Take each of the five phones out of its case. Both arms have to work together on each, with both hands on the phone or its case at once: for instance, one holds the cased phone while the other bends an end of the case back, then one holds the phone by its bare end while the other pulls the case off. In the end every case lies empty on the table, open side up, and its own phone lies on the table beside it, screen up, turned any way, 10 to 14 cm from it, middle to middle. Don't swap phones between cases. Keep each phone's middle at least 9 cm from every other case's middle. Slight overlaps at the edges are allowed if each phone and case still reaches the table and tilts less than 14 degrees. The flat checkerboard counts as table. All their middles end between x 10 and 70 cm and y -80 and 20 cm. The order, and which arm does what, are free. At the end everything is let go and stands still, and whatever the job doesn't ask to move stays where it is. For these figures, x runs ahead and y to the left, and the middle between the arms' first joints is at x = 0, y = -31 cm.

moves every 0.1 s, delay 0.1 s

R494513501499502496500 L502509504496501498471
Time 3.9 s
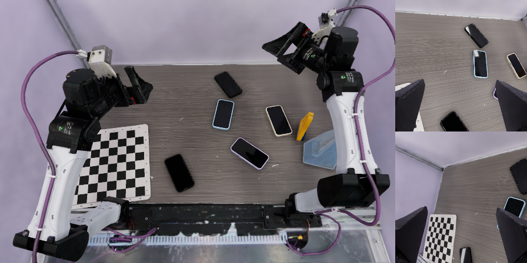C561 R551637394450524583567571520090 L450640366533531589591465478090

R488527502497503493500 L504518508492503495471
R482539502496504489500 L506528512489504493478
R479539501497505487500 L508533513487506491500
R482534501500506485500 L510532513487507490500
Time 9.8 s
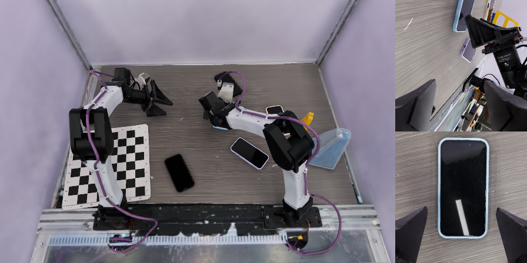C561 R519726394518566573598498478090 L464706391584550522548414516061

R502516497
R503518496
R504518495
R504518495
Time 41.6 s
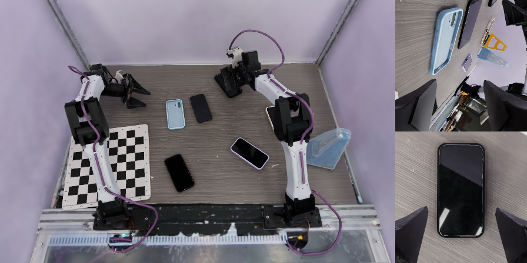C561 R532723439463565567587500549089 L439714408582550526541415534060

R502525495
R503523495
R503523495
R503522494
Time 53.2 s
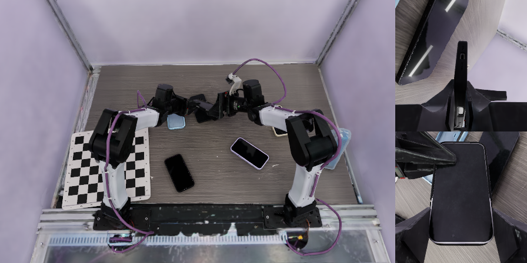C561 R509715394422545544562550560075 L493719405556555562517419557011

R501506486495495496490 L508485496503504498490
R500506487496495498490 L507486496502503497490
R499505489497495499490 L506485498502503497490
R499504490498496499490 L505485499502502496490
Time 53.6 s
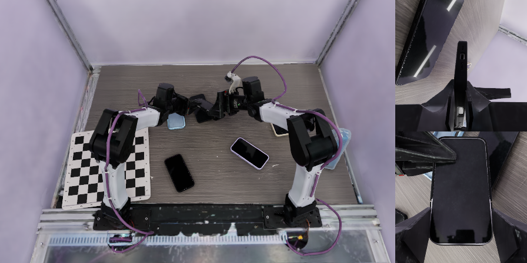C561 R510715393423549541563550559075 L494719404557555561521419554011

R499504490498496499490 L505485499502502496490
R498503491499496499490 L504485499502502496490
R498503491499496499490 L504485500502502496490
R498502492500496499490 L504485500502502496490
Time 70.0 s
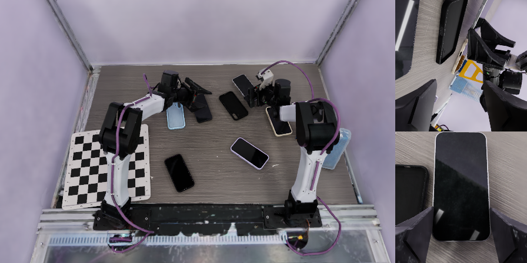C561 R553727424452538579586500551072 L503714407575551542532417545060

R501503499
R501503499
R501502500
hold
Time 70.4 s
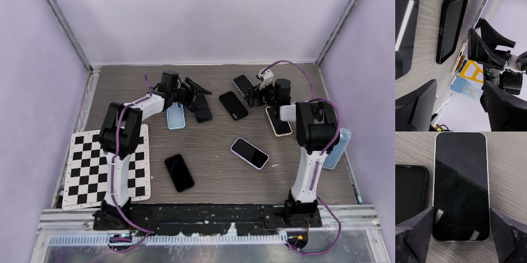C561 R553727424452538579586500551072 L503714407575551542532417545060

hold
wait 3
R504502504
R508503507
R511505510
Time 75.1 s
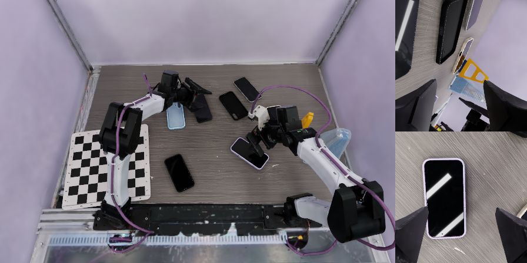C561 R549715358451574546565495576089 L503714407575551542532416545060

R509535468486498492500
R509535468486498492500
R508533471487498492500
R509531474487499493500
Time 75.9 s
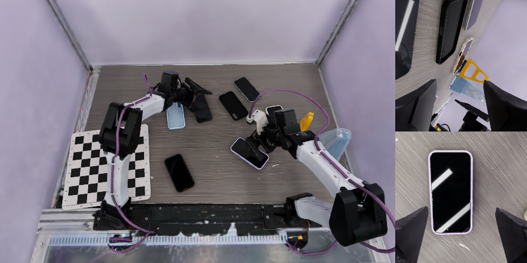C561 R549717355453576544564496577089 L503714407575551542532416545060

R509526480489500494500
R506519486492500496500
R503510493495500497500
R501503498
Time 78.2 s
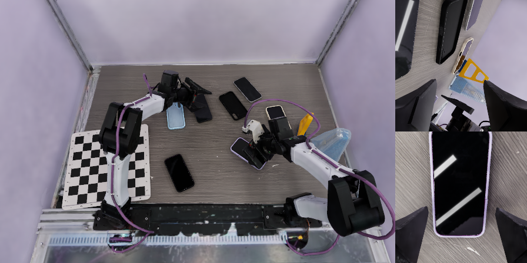C561 R550729350456583536562499578089 L503714407575551542532416545060

R502516495
R502515496
R502513496
R501510496
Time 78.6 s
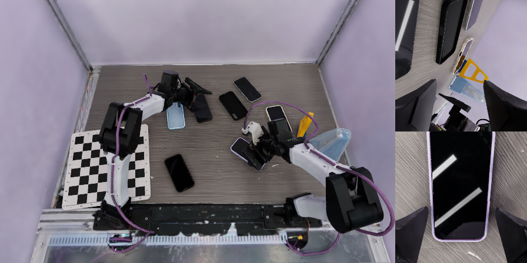C561 R550732350457583536562499578089 L503714407575551542532416545060

R502508495
R502507495
R502508494
R502508494
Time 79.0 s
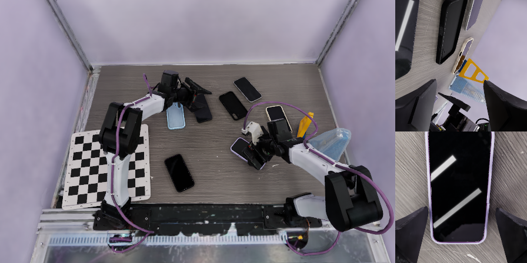C561 R550733350456582536562498578089 L503714407575551542532416545060

R502507494
R501504497
hold
hold
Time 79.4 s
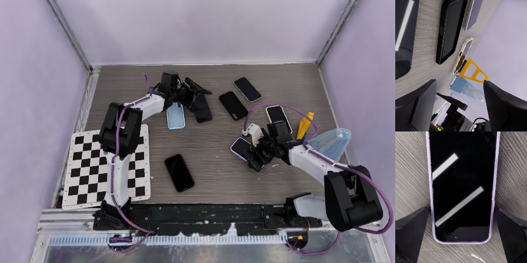C561 R550734349457583535563500578089 L503714407575551542532416545060

hold
hold
hold
R500500499500499500469
R500500499500499500469
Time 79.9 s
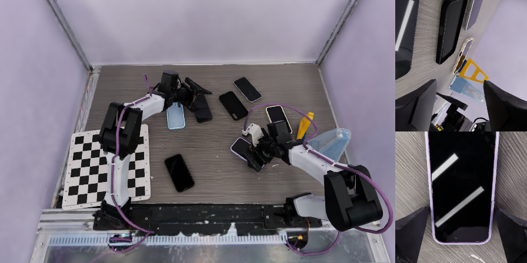C561 R550734349457583536564500577082 L503714407575551542532416545060

R500500499500499500476
R500500499500499500484
R500500499500499500484
R500500499500499500484
R500499499 L499498493
R500498499 L497496485502501501500
R500490499 L495493474503501502500
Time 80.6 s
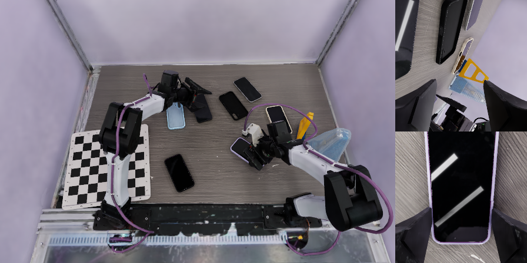C561 R550734349457583536564500577075 L503714407575551542532416545060

R500483499 L492488463504502503500
R493470502497502504490 L492478461507502503500
R485458507495505507490 L494471462511503502500
R483458513497505508490 L497476472510503502500
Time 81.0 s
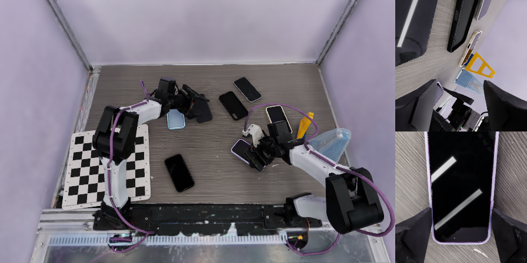C561 R551732347458585532564503576075 L500713396575553541534417545060

R473458517495508513490 L496484470509503503500
R466462515491511516490 L495489468508502504500
R457464516487513519490 L493492459507502505500
R452463519487515521490 L494487457508503505500
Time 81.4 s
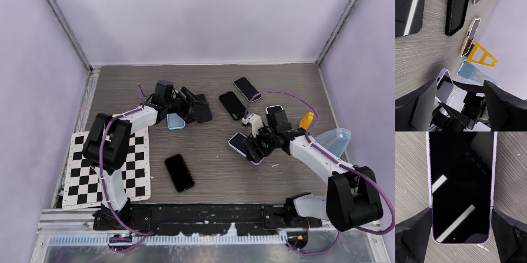C561 R544723351454583530570514570075 L499710387575552541536416540060

R462469516491511517490 L497486471508502504500
R464471515492511517490 L496488475508502504500
R466473515493510516490 L496495476506501504500
R465472516493510516490 L495500472505501505500
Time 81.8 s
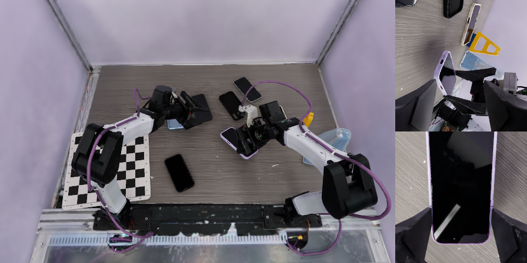C561 R537720354449581527575527560075 L499705380575550542538414535060

R469473515496507514490 L496499477504501504500
R471475516498506513490 L499498482505501503500
R473477516500505512490 L499501486504500503500
R473478518500505512490 L500505485503500504500
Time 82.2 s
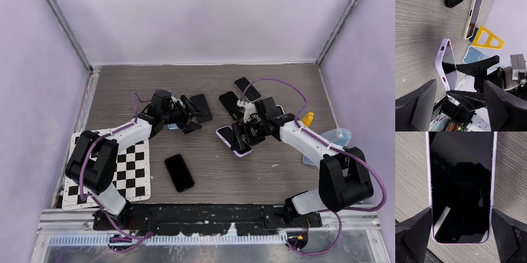C561 R532718355445580525578537551075 L499704375575550543539414532060

R474478518501504512490 L500504486503500504500
R475476519502504512490 L500501488504500503500
R476476519503503512490 L499500488504500503500
R475476518503503511490 L499501488504500503500
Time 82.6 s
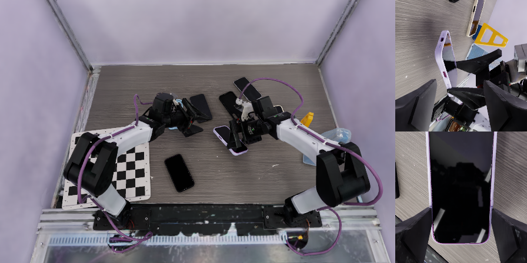C561 R529719356443579524579543545075 L500704372575551542541414531060

R476476517504502511490 L499501489504500503500
R479476516504501510490 L499501491504500503500
R482476515505500509490 L497501494504500502500
R484477515506500508490 L497501495503500502500
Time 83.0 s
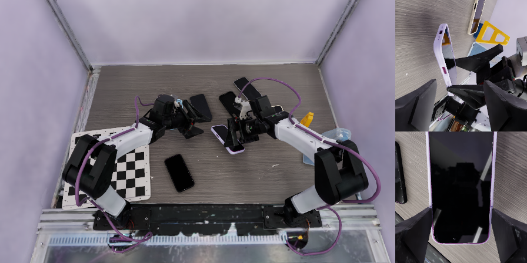C561 R526718357442578524578547541075 L501704370575551542542414530060

R485478514506499508490 L497502495503500502500
R485478514506499507490 L497502495503500502500
R486478513506499507490 L497501495503500502500
R487480512506499506490 L499500497
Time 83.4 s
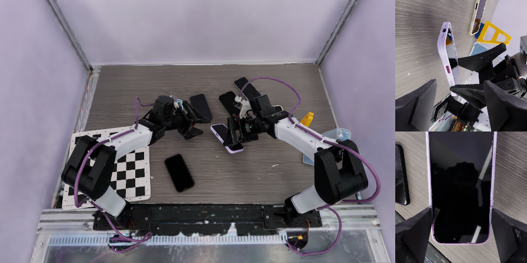C561 R525717358440576525578547541075 L500705369574552543543414529060

R491486509504499505490 L500499499
R496493504502499503490
R499498500
hold
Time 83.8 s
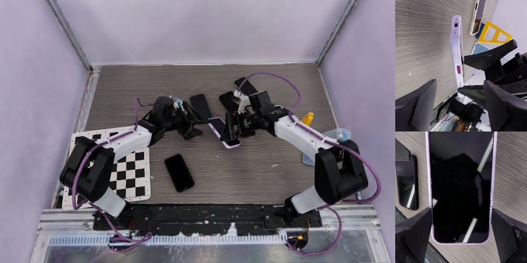C561 R522713361436572527575550544075 L500704369574551544544414527060

hold
R502501500
R502501500
R502501500
R502501500
R502501500
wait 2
L507508505498499500491
L515515510497498500491
L524521516497497500492
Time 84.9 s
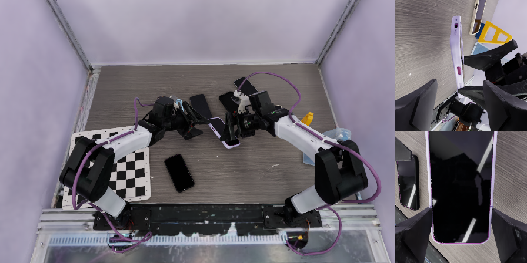C561 R522713361436572527574550544075 L500705369574551544544414527055

L530524522497497500500
L529514525500497498500
L525503526502497497500
L516495522503497497460
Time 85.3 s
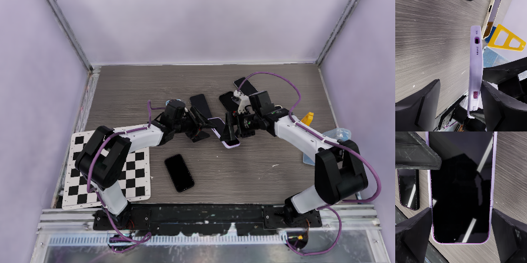C561 R522713361436572527574550544075 L507715371572556541546417531051

L510492517503497497460
L506492513502498498460
L504497509501498499486
L501503507499498501490
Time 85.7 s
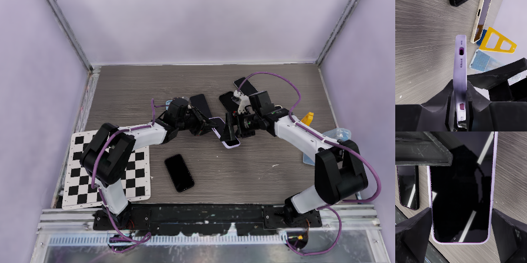C561 R522713361436572527575550544075 L511713374574551543542414529011

L500503507499498501490
L501503507499499501490
R497506497505504503490 L499504506495496498490
R494511495510507506490 L497505504491492496490
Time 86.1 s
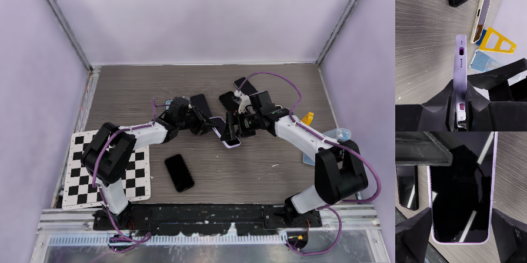C561 R522713361436572528575550544075 L511713374574551543542414529011

R491514493514510508490 L496505502487489493490
R489514493516511509490 L497502501484487490490
R487515494517510509490 L497499502483485488490
R486516496517510509490 L498496504483484487490
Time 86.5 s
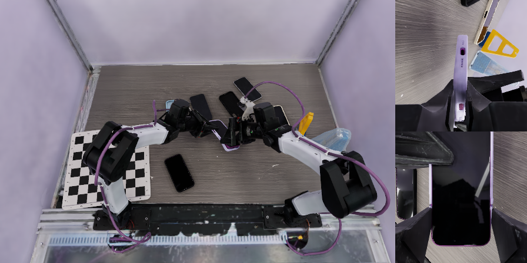C561 R522717359434560545575551542075 L510718372572556540540418542011

R485515498518511509490 L500490506483483485490
R485514498519511508490 L501485508484482483490
R488511497514507505490 L504480509489485484490
R490508497509503502490 L507476509494489485490
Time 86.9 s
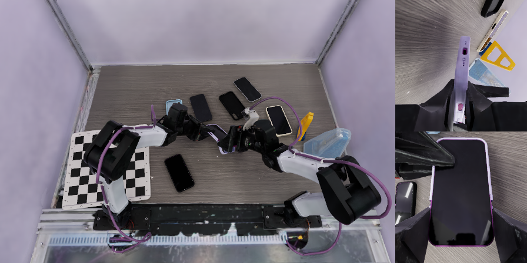C561 R520720359436545562575552541075 L507723372568561540532426559013

R494503498500496497490 L511471510501495487490
R497501495492491493490 L512470508506500490490
R497502493491490492490 L512471506506501491490
R498500493489488491490 L513470506509503492490
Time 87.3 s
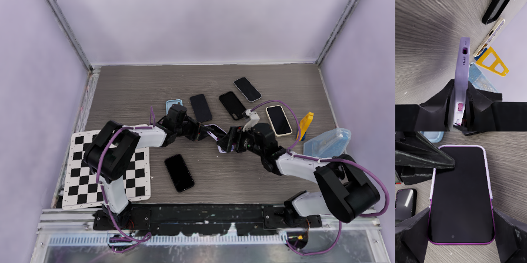C561 R520719360436545562576552540075 L507723373567561542528426561012

R499499492489488491490 L513470506510505493490
R500498493488487491490 L512471506511506494490
R500498493487486491490 L511472506512506496490
R499500492486485491490 L509476503512507498490
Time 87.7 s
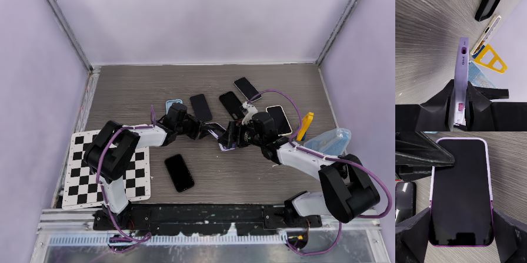C561 R521716362436556552577550540075 L508720375569557543529423556012

R499502490486485491490 L508480501511507499490
R498503489490488494490 L507482500509506499490
R498503489493490496490 L506483500507504498490
R497504489496492498490 L505484500505503497490
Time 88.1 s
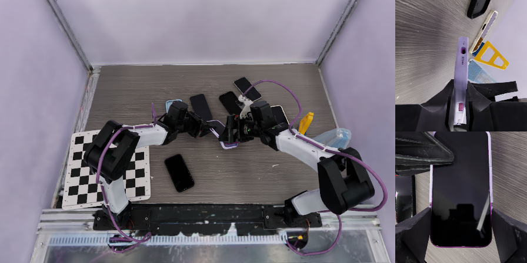C561 R521716362437565543578549539075 L509718375570556544532420550011

R496503491498492499490 L503485501504502497490
R496503492499492499490 L502485502503501497490
R495503492499492499490 L503485501503501496490
R495502492499493500490 L503485501503501496490
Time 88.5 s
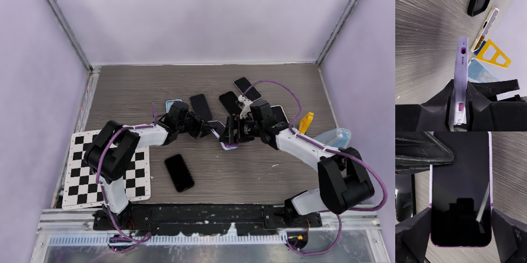C561 R522716361437567541578550539075 L510718374570556544534420549011

R496502493500493500490 L503485501503501496490
R496502493500494500490 L503486501502501496490
R496502493500494500490 L503487501502501496490
R496503493499495500490 L503489501501501497490
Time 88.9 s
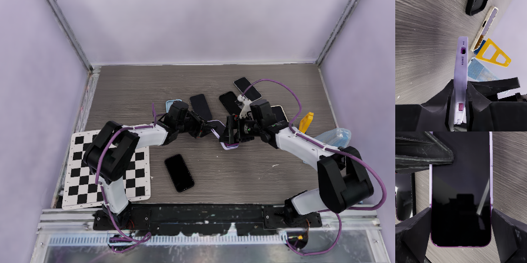C561 R521716361437566540577549541075 L510717374571555544534419547012

R497503493499496500490 L504490500501501497490
R497503493499496500490 L504491500500501497490
R497503493499497500490 L503492500500500497490
R497503494 L502493501
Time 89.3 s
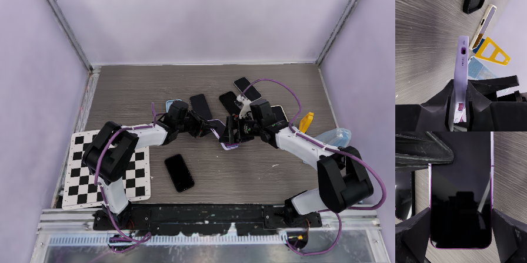C561 R521716361435566537575549544075 L510715374573554543533418546011

R498502497 L501498503
R499502497 L501500504
R499502497 L500500504
R499502497 L500500504
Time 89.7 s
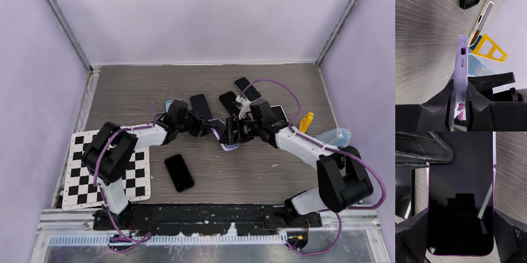C561 R521716360435566537575548545075 L510715374573553543532418547011

R499502497 L500500504
R499502497 L500500504
R499502497 L500500504
R499502497 L500500504
R499502497 L501500503
R499502497 L500500504
R499502497498502500515 L500500504
R499502497498502500515 L500500504
R499501498498502501514 L500500504
R504501503496506501500 L500501503
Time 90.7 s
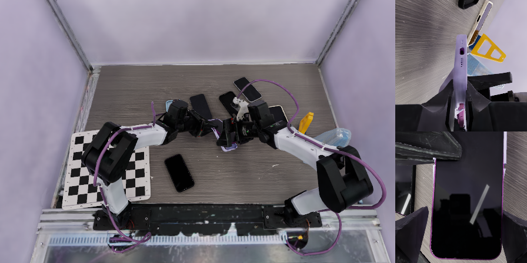C561 R520716359434566535573547549089 L510715374573553543532418548011

R505500504496507502500 L499501504
R505500504496507502500 L500501503
R504500504496507502500 L499501503
R504500503497506501500 L500501503
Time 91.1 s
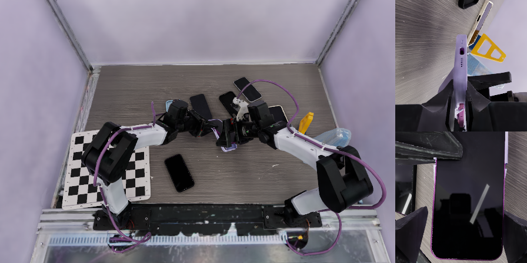C561 R519716359434566535573548548090 L511714374573553543532418548011

R504501503498504500500 L499502502
R506498504500503499500 L499503502
R508494504 L499503501
R512488506 L499504500
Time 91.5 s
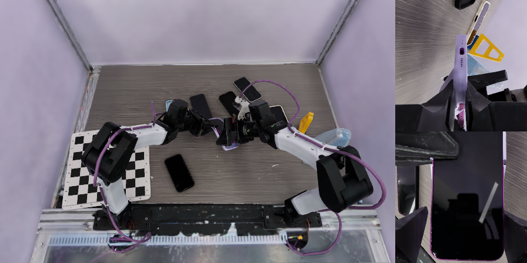C561 R520716359433566535574551544090 L511713375574551544531417546011

R516481508 L498506499
R514480510503501498500 L498508497
R509480513506501498500 L497510494497502502490
R506483514508500497500 L498511493496502502490
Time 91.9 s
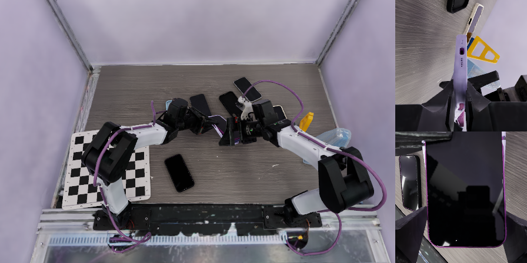C561 R522715357433568531574555540090 L511712376573550547529415544011

R504486514509500497500 L497511493496502502490
R504485515510500497500 L498511492496502502490
R504486515510500497500 L498511493496502502490
R504486515510500497500 L498511493496502502490
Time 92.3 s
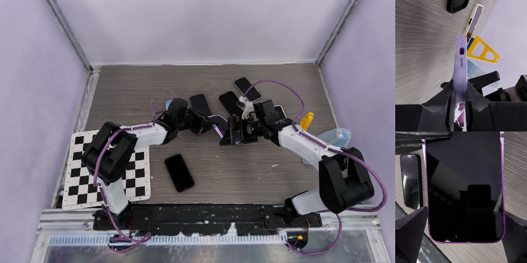C561 R523715357433568530574555539090 L511712376573550547529415544011

R503487516510501498500 L498511493496501502490
R502490514508501498500 L498509494497501502490
R501496509505501499500 L499507495498501501490
R501499506503501499500 L499506496
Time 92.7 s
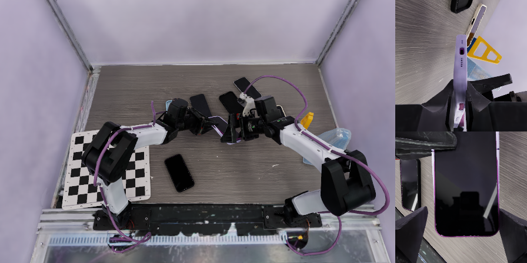C561 R524711360434567534574551543090 L511713376573551546531416546011

R501502503 L499504497
R501503501 L500502497
R501504499
R501505498 L501497499
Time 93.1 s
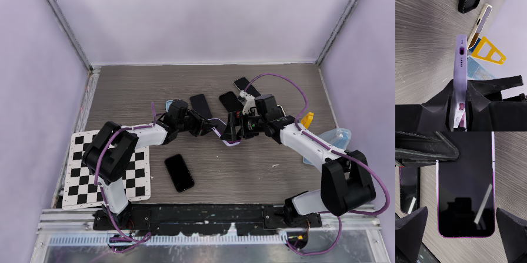C561 R523710362434566537575549545090 L510715375572553544532418547011

R501505497 L501496501
R501505497 L501496501
R501505497 L501496501
R501504497 L501496501
R501504497 L501496502
R501504497 L501496502
R501504497 L501496501
R501509496498500501500 L501496501
R501514495497499502500 L500497501
